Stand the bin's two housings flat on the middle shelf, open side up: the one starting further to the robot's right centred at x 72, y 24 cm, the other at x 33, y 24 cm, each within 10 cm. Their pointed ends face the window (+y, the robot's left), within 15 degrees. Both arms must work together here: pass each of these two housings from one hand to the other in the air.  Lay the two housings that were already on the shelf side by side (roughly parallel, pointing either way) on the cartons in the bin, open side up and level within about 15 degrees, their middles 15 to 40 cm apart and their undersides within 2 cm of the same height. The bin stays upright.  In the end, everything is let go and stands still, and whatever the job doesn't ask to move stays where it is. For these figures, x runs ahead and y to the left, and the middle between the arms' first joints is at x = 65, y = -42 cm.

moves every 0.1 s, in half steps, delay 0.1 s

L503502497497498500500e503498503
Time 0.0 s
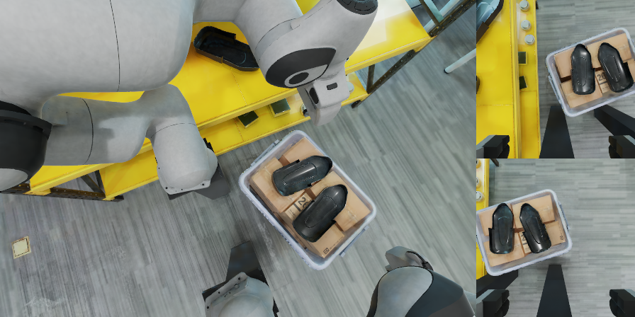C577 R585637207502600500540499408079e478552163 L537637320500600500534500406078e429552279

L506510489493494501500e511494512
L515522478483488502500e524488525
L522532465474480505500e537480539
L529540458469474508500e550478546
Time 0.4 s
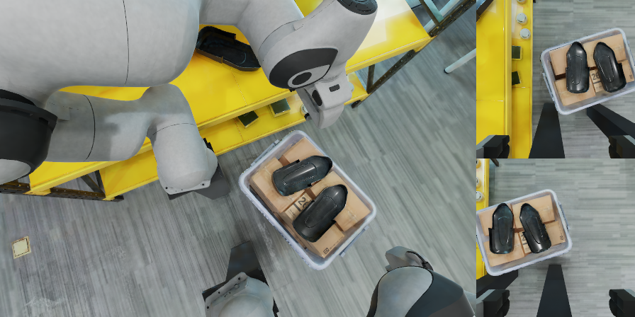C577 R585637207502600500540499408078e478552163 L538640316499600491541493409078e432551282

L531548451467468512500e563478551
L532556444463460516500e577478551
L534564440463454522500e589482550
L535570441464448529500e604486545
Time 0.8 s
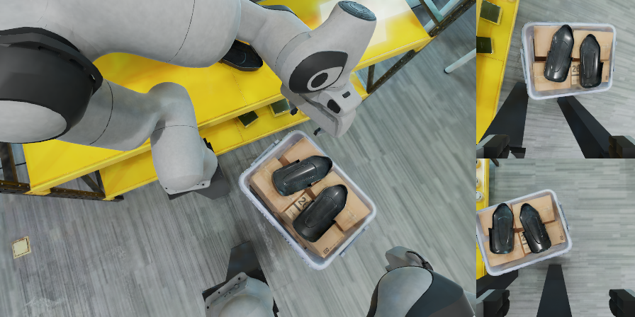C577 R585637207502600500540499408078e478552163 L544651306494594466565477428078e446547291

L534578443468444536500e617494535
L531586448472438540500e627502522
L528594457479434545500e630512508
L525602468486432549500e633522492
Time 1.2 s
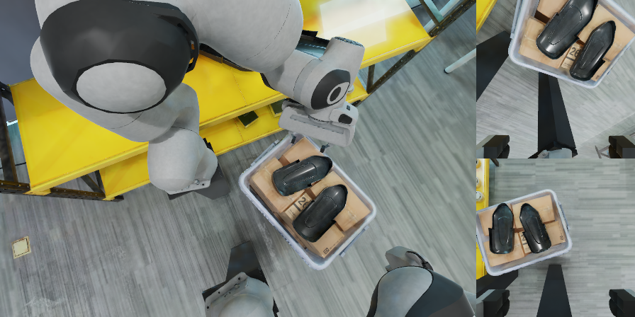C577 R585637207502600500540499408078e478552163 L549668294490581442595489469078e469546297

L520608481493430551500e634534475
L516612496502428548500e627544456
L512616513512418553500e622554430
L509622530519426546500e621568415
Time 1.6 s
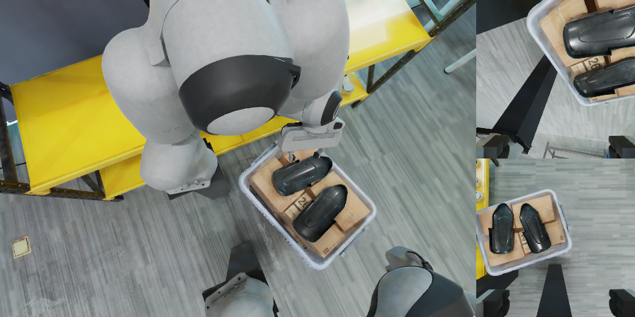C577 R585637207502600500540499408078e478552163 L552690291495576436594526523078e494553292

L515600547525430537500e595572414
L517580564529432527500e571572410
L517568570534436521500e557578401
L525554576534440512500e545584396
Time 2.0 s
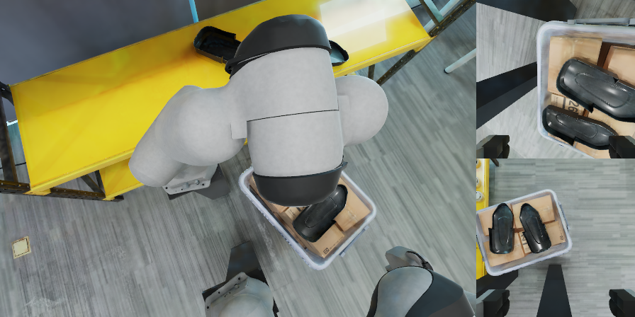C577 R585637207502600500540499408078e478552163 L554710303504587451559538571078e513568274

L534534579535444505500e529582400
L541514577533450496500e516580407
L544496569530458491500e503574414
L548484559526464486500e496570424
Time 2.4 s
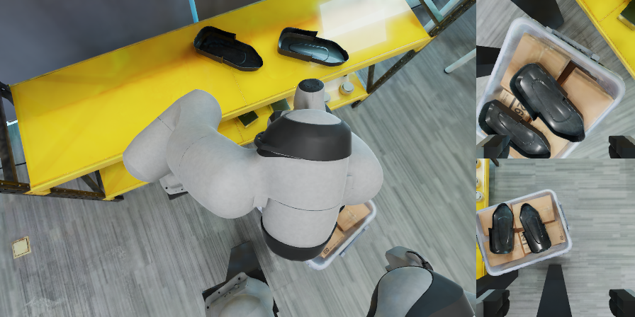C577 R585637207502600500540499408078e478552163 L561716319517596478524518595078e519584255

L548478548523470486500e492564433
L546476536517476486500e490556446
L539476526514482486500e490546457
L529480519510488487500e491532470
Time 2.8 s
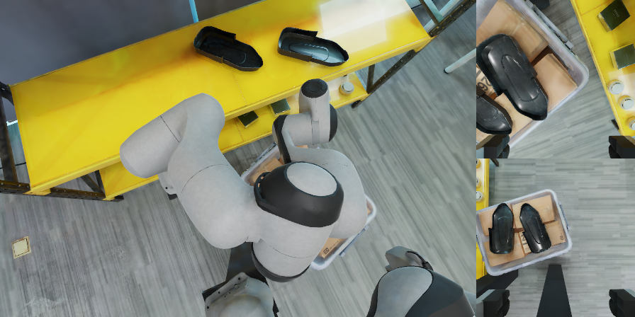C577 R585637207502600500540499408078e478552163 L571712328529596497504502600078e518596242

L517488509506494494500e495518483
L507496504e499508493
L503498503
hold
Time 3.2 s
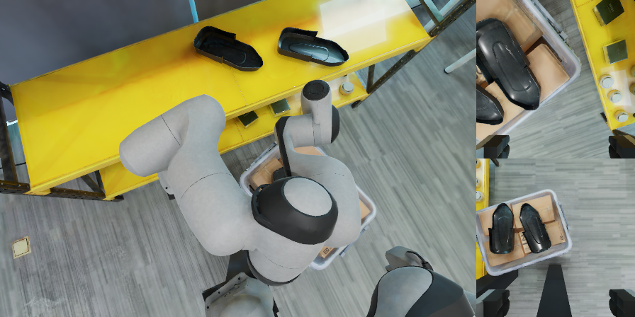C577 R585637207502600500540499408078e478552163 L574710330533594502500498600078e517599239

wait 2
R503502500e503498503
R506504500496500501500e511494509
R513510502490502501500e525488518
R521516502484502504500e540480528
R528522503482502504500e554478534
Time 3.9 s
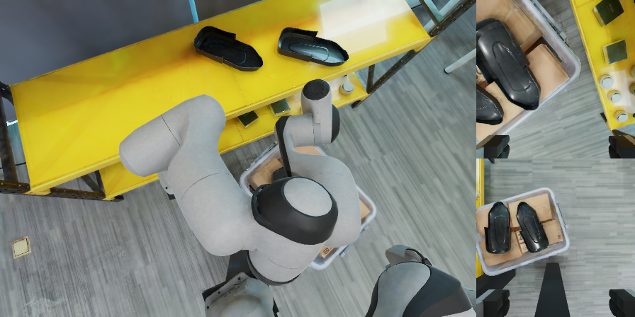C577 R587638207501600496540496408078e481551165 L574710330533595502500498600078e517600239

R534528504477502505500e567476541
R537534509474500505500e577478545
R539544515476498507500e589482550
R543552519474498508500e599486552
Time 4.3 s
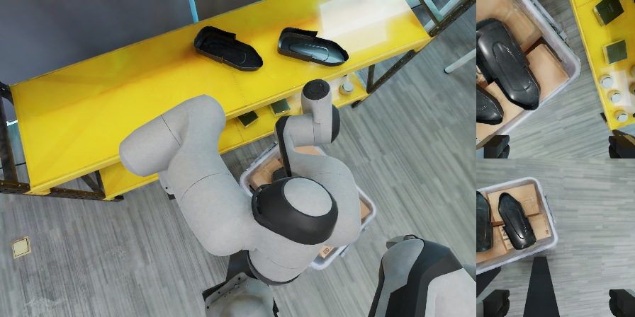C577 R593645209497598480540483410078e495547173 L574710330533595502500498600078e517600239

R545562524473498506500e609494553
R543572531473496506500e616504552
R539582538477494508500e622516549
R536590543480492508500e626528545
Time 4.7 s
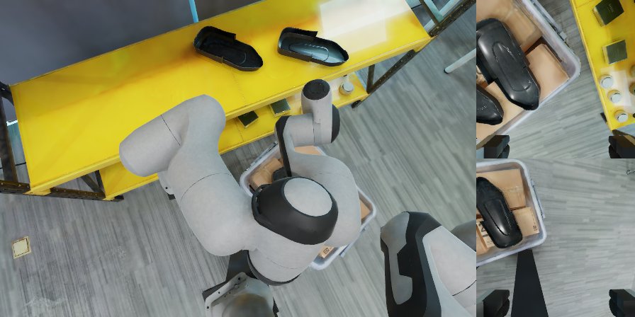C577 R601660214492592462544469416078e518546184 L574710330533595502500498600078e517600239

R531600550484492507500e629540542
R521610557487492507500e629552534
R514616561493492507500e630566525
R507622568496492507500e627580522
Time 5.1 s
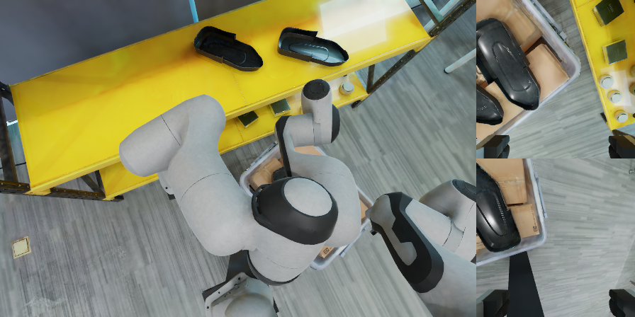C577 R605682225490587452551464422078e544555192 L574710330533595502500498600078e517600239

R497620575501494507500e617590518
R490618576504496507500e607598511
R484614576507500507500e599606502
R476610579510502507500e589612498
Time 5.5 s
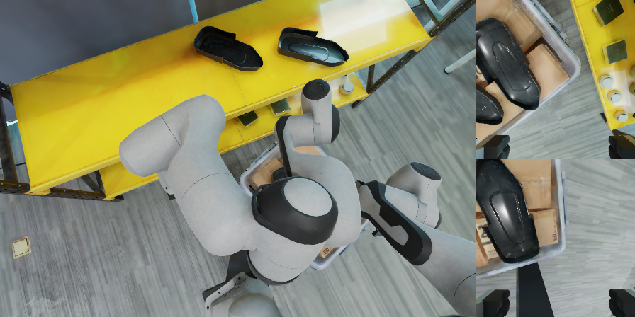C577 R603707240486587453556468424078e567574195 L574710330533595502500498600078e517600239

R471600580513506507500e575614492
R470590579514508506500e562612490
R472580574514510506500e551610487
R473572570514514506500e541608485
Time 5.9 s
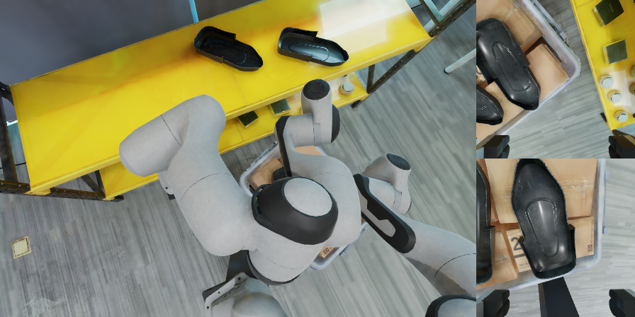C577 R596728257479591463554479418078e582597194 L574710330533595502500498600078e517600239

R475562566514516506500e530602485
R478554558514514506500e522592485
R481546552513514505500e514584486
R485538545511514503500e509574486
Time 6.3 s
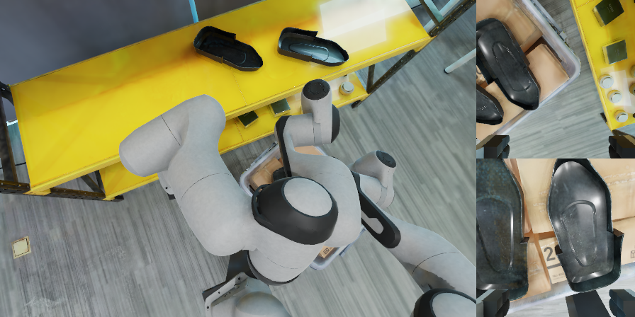C577 R590741270472593475545490411078e588617192 L574710330533595502500498600078e517600239

R489530538508514503500e505564487
R491524528506512503500e502550490
R495516518504508502500e500536494
R497508511e500520497
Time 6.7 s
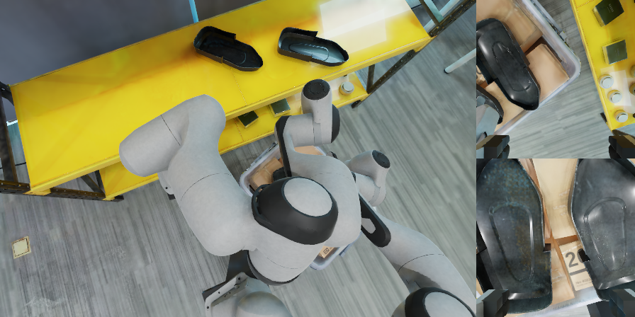C577 R587747277467593484537497407078e589629190 L574710330533595502500498600078e517600239

R500502503e500508497
hold
hold
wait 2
R494520500500500503460 L500500500500500500460
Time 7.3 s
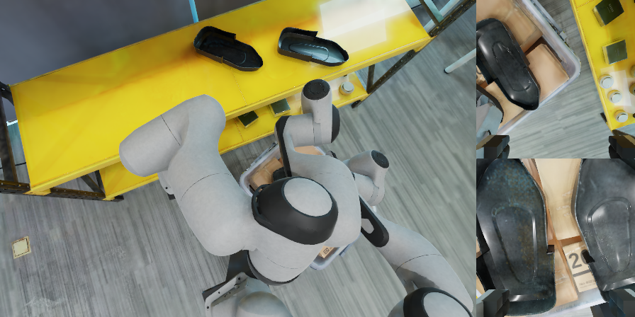C577 R587748278467593484536497407078e589632190 L574710330533595502500498600078e517600239

R487540498500500506460 L500500500500500500460
R480566497501498507463 L500500500500500500464
R477578497500496506485e488534539 L500500500500500500486
R476576498500498506506e488526545 L500500500500500500506
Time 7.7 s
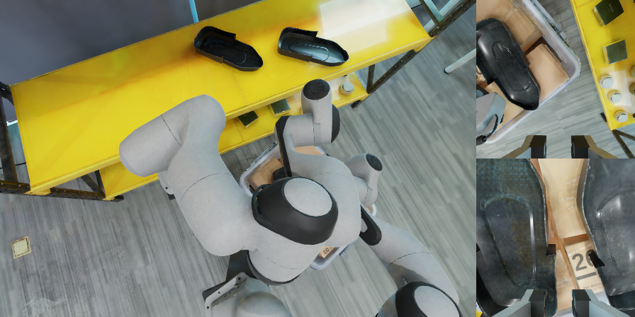C577 R584757277463592484537499407022e588637191 L574710330533595502500498600021e517600239

R477566500
R482554498
R485550490
R490538493e491502528
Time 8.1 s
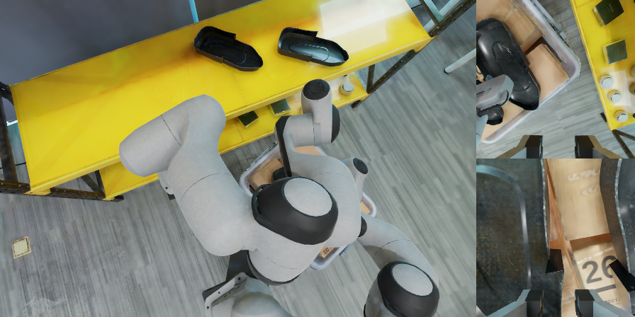C577 R579770276462591484537499407025e585643198 L574710330533595502500498600025e517600239

R490526498e491492537
R497514503499498499475
R499506501500498500475
R503504494501500501490
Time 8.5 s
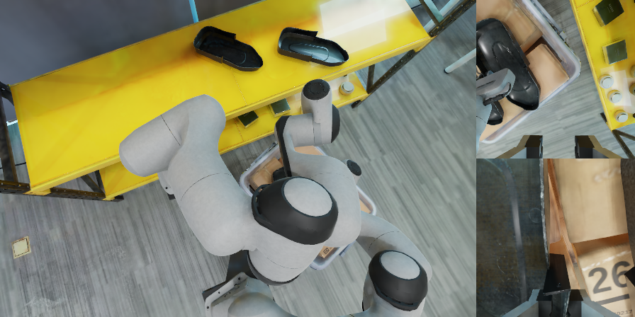C577 R577775276462591483538499407006e584644202 L574710330533595502500498600025e517600239

R502502496e500492508
R500472500e504462510
R500442500
R508402514499508499499
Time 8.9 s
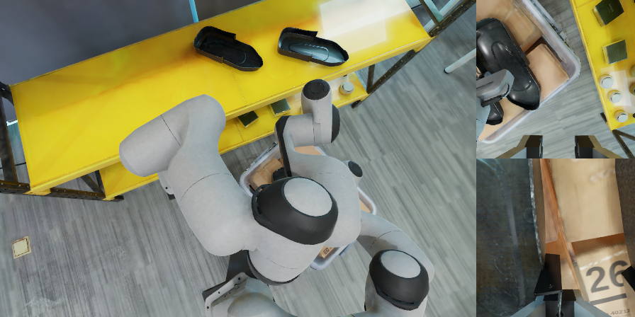C577 R577773275462591484538500407002e584640202 L574710330533595502500498600025e517600239

R516386526500518497499
R531398556500534494499
R541416577499548493499
R541434580499546493499
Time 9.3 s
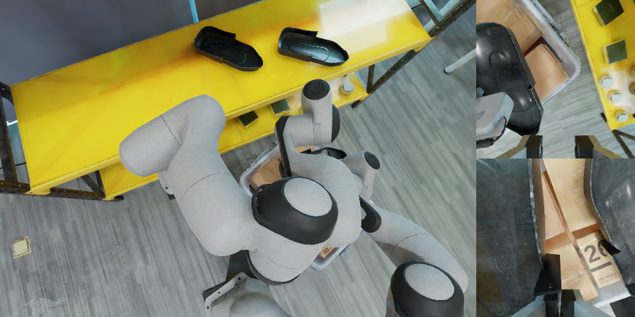C577 R582751284463592491519498402002e586626201 L574710330533595502500498600025e517600239

R535434566499538493499
R519436537499524496499
R510442519500514497499
R501470501500506500499
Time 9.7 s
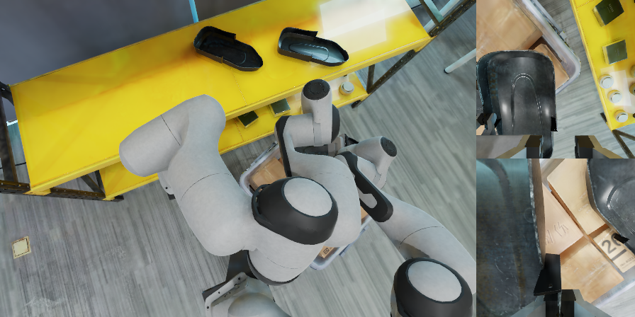C577 R588738296466594498495496400002e585620204 L574710330533595502500498600025e517600239

R499490499
hold
hold
R504496502
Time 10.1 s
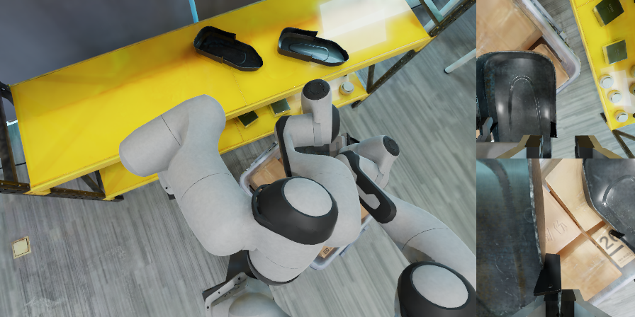C577 R588736296466594499493496400002e585618203 L574710330533595502500498600025e517600239

R503496500
hold
hold
hold
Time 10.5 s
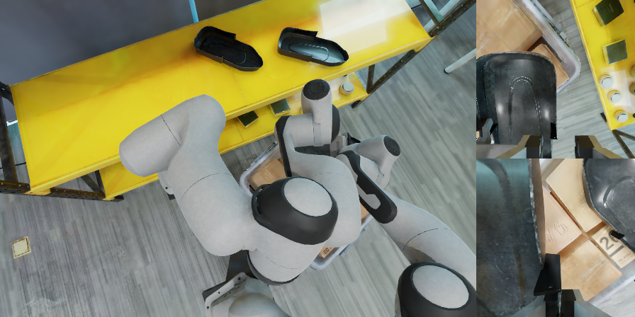C577 R588736296466594499493497400002e585618203 L574710330533595502500498600025e517600239

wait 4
L508528500499498499500
L517554500
L527588502500500497500
L531596503
L530586502502500496500
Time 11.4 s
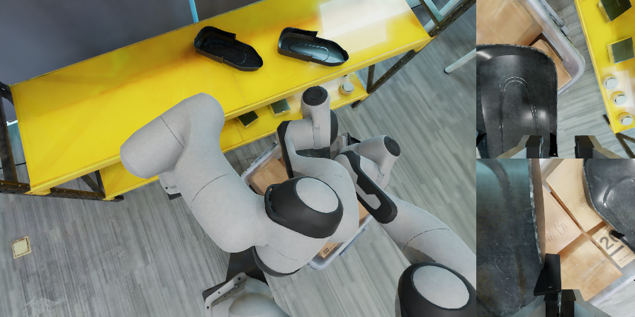C577 R588735296466594499493497400002e585618203 L577722330533594501500499600025e521609241

L528572503
L523550500
L517540500
L510520502500498500475
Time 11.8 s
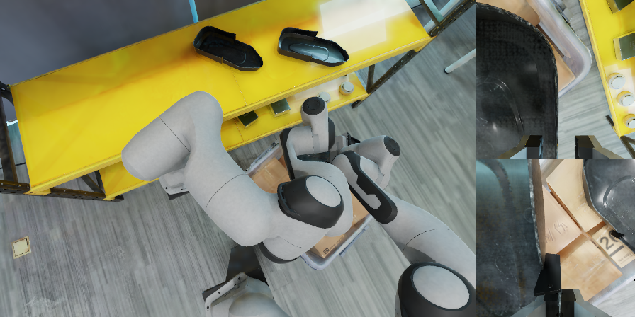C577 R588735296466594499493497400002e585618203 L582736331534594501500499600025e526620243

L506510500500498500475
L503500500501500499490
hold
hold
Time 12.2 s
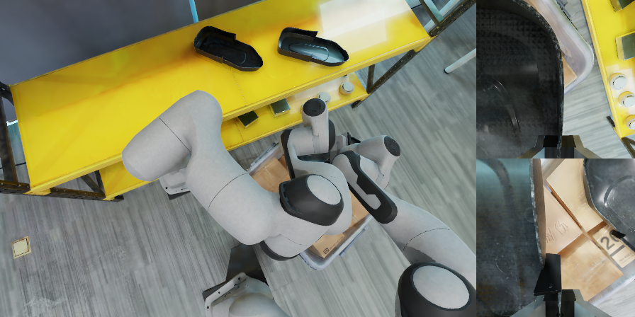C577 R588735296466594500493497400002e585618203 L583738331534594501499499600002e527622244

hold
R501500499500500500529
R501498499500500500529
R511468500500500500523
R521440502
R537416481499492501500 L483480514499496499498
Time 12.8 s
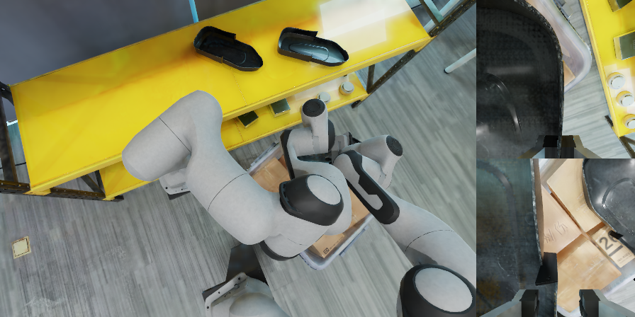C577 R590732296466594499493497400031e585615201 L583738331534594502499498600002e527622244

R542414460499484501500 L463458530500490500498
R538448424501472501500 L435430551499484501498
R532478400500462500500 L425416558499484501498
R529504389500460500495 L415412565499482501498
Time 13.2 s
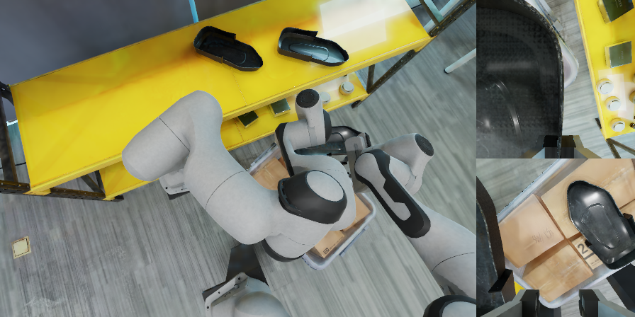C577 R598717285466594493510496401031e585605193 L574728339534594506490497599002e527615245

R532506395500460500495 L414416563499482501498
R530522402500462500500 L410424559499480501498
R527540404500462497500 L405430557499480501498
R523566414501466499500 L397440557499478501498
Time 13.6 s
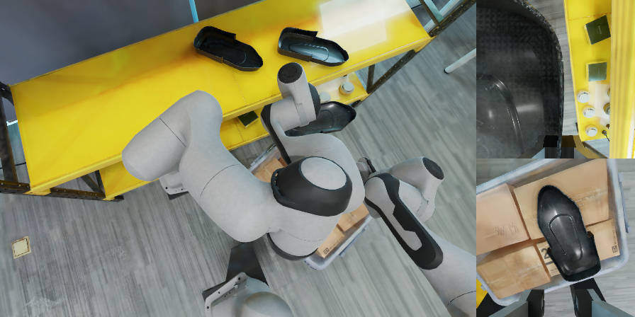C577 R605720262469594482540495408023e586602181 L555712354533594511475497597002e526604249

R523574423501468499500 L394446557499478499498
R521586433501472499500 L387456556499476499498
R520590440501474499500 L383462551499476501498
R515582452501480499500 L379472547499476501498
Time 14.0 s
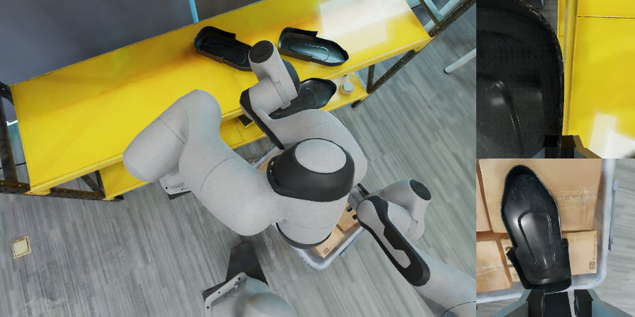C577 R609736245474594476560496420023e588607176 L532701366530594517458497591002e527597255

R515570464500484497500 L379480544500474500498
R510536485500492497500 L375488543500474500498
R504512502e501514499 L375492543500476500498
R504498507 L375494540499476499498
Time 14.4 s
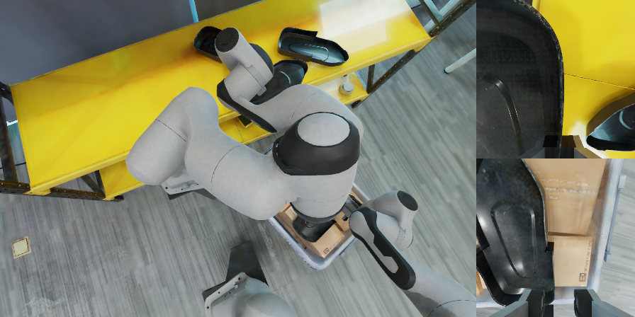C577 R610747238477594474567495426023e589614175 L505697375525594523441497580002e531596266

R503500503 L372494540499474499498
R503504503 L371494533499474501498
R501504504 L371496527499474501498
R501502504 L370496514499474501498e503506610
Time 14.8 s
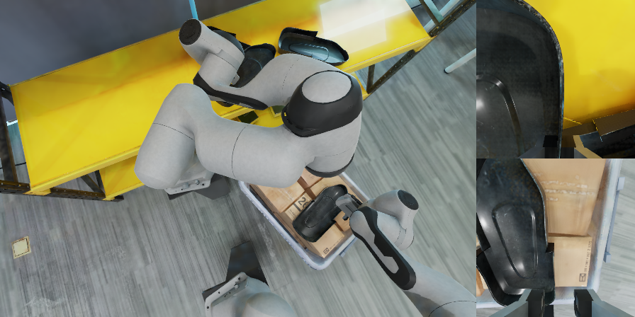C577 R611747238477594474567495426023e589614175 L478696383520594527425497567002e536598287

L368496510500474500498e495504619
L367498503499472499498
L367500497499472499498
L367500489499474501498
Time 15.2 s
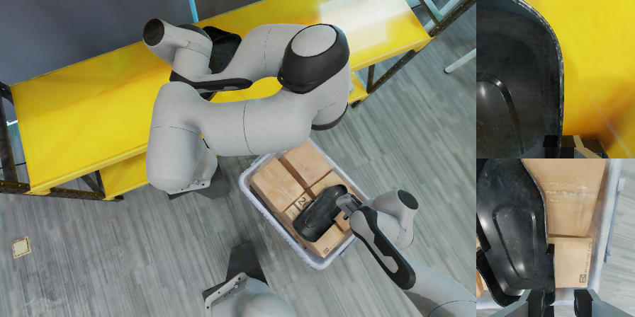C577 R611747238478594474567495426023e589614175 L449696384514594531413497549002e535600310

L370500483499474501498
L372502473499474499498
L369502470499474499498
L369504465500474500498
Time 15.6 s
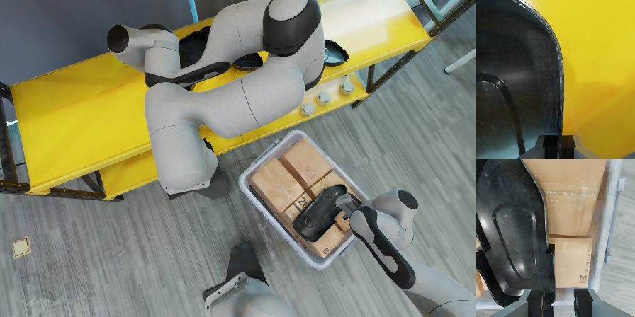C577 R611747238478594474567495426023e589614175 L421696379506594532405496530002e526604334

L372506462499474501498
L378510456497474500498
L377512452499472499498
L377514446499472499498
